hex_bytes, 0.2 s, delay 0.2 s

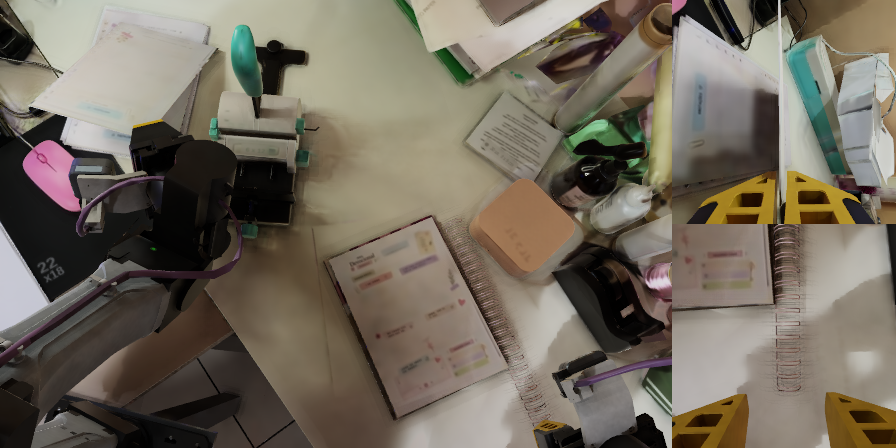R 254 660 -62, -15 93 34, 93 1 37, 37. L -224 648 264, -50 35 79, 12 -88 46, 1. Camera 758, 0 97 23, 100 0 0

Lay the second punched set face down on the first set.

8008008008008008009847FD7FF7FD80480F807FFF
